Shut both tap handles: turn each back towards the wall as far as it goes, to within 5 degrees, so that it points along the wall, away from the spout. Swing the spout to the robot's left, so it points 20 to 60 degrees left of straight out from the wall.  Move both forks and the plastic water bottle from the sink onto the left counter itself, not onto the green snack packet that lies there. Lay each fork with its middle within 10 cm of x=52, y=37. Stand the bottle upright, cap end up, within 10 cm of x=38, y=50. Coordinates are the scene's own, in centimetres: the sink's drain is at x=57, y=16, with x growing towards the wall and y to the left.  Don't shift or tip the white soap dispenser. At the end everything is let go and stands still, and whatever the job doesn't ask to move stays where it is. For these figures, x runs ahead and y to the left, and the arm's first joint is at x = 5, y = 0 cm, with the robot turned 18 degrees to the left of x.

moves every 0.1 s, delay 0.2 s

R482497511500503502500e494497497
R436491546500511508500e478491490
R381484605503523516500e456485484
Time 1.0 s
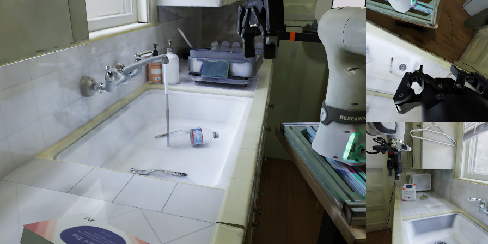C523 R537530400505599484516484403089e641444455

R395487597503520513500e458486486
R381488647506525515500e441483488
R420494605506516510500e453488493
R416492653511521513500e445489498
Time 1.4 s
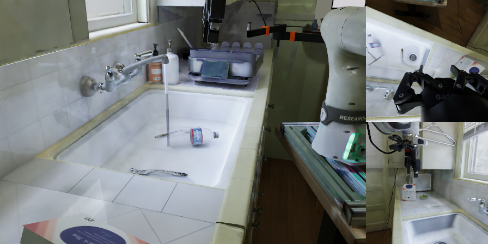C523 R504525433484598488493487401089e632441453

R444494610509514508500e459493500
R449492641512517509500e456494504
R468495596509511506500e468497504
R476496589509510505500e473498505
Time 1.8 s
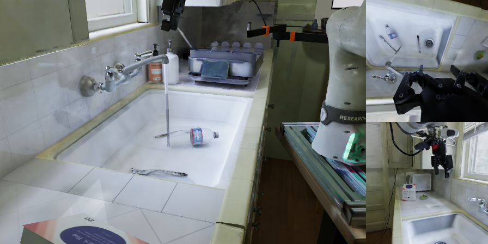C523 R488524467474597499478493403089e622439452

R485498552506505503500e482499503
R490498528504502502500
R494498512503500501500
R496498506503499501500
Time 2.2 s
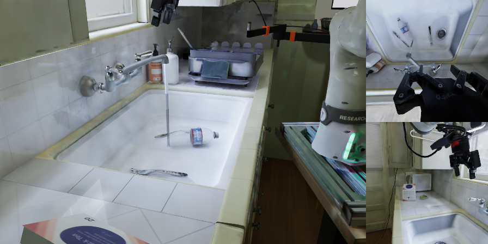C523 R483523487471595507468497405089e615438453

R497498505
R498499505
R498499504
R499500503
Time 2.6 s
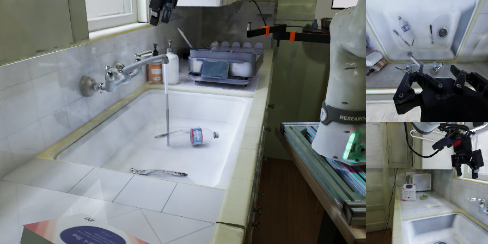C523 R482522488470595508469499405089e614438453

R500500502
hold
hold
hold
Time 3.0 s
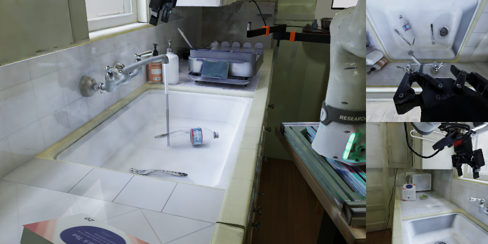C523 R482522489470595509469499405089e614438453

hold
R492513500499500498460
R483525499499500497460
R475536499498500496460
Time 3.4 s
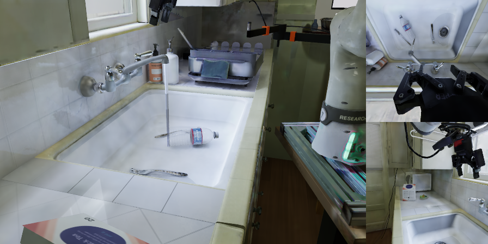C523 R482523489470595509469500405086e612438453

R476532498498500496460
R473533498498500496460
R471533496497500496460
R469535495497500496460
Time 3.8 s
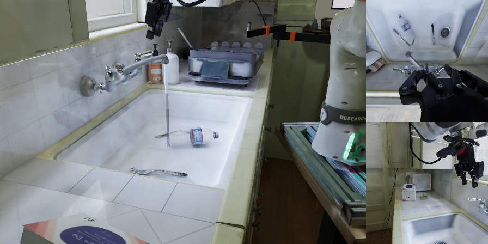C523 R476534490475596509470501405043e602439455

R474528494497501497462
R472529494496501498471
R470530494496501498481
R467533494496501498490
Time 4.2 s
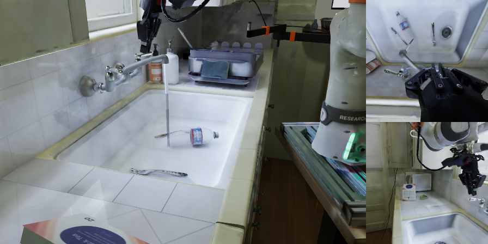C523 R469543490478597509470502405006e591441456

R472527494497501498500
R468524487
R464521481
R460519475
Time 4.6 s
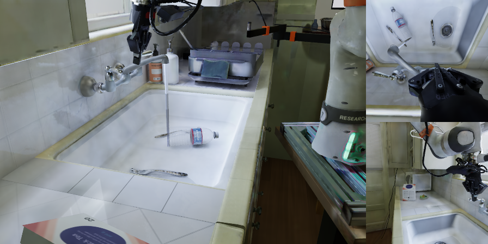C523 R462552489480598508471502404000e581444457

R458513472497502501500
R459508472497503501500
R463503475498503501500
R467500477498503500500
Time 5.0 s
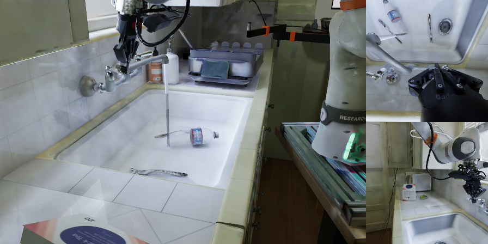C523 R453556484480598507472501404000e573448457

R472498479498503500500
R481498483498503499500
R483497488498503499500
R485497491498503499500
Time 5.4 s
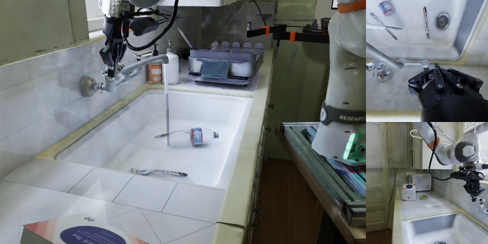C523 R444557479479597507472501404000e567451457

R486496493498503499500
R489496493498503499500
R489496494498503499500
R488496495498503500500
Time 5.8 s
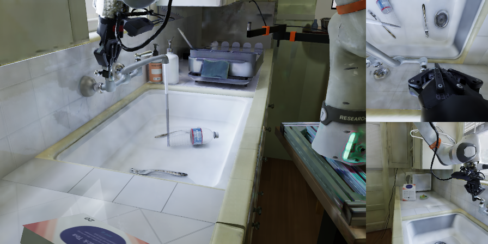C523 R442557479479598507472501404000e565453457

R488496495498503500500
R486496496498503501500
R484495496498503501500
R485495497498503501500
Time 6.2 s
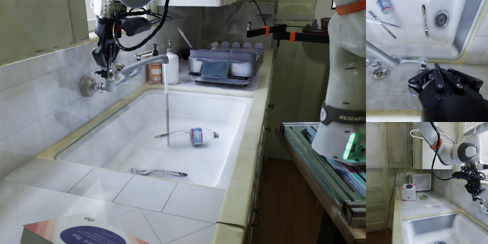C523 R442557479481598507472501404000e564453457

R485495497498503502500
R485494497499503502500
R485494497499503503500
R485494497499503503500
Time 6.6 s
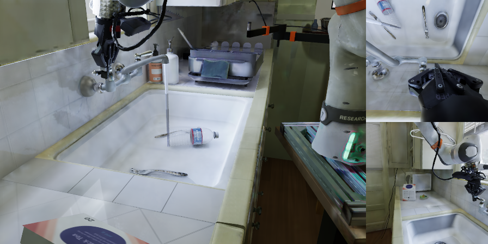C523 R442558479482598507472501404000e564453457

R485494497499503503500
R485494497499503503500
R485494497499503503500
R499478504499503503500
R513462510499503503500
R522458522499503503500
R529456532499503503500
R532461538499502503500
R536477538
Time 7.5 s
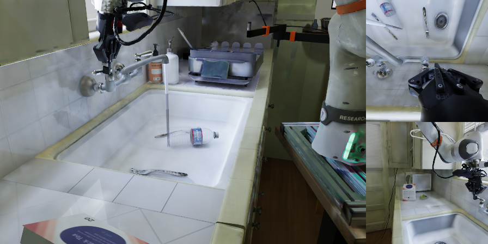C523 R444549486479598508470501405000e568451458

R537490534497500499500
R536498532497500498500
R534500532497500498500
R532499533497500499500
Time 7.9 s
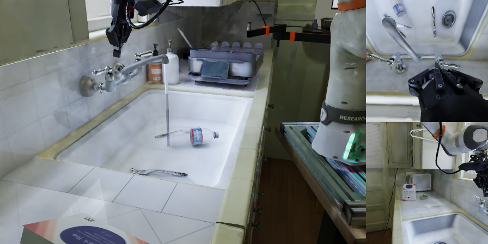C523 R450545499479597509469502405000e573448460

R531497533496500499500
R531496533496500500500
R530496533496500500500
R530496532497500500500
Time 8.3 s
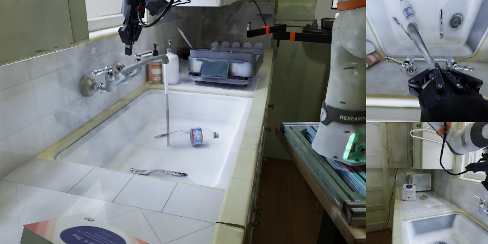C523 R457546513480598509469502405000e574448463

R529499531497500500500
R528502530497500500500
R527505530496499500500
R523513528497499500500
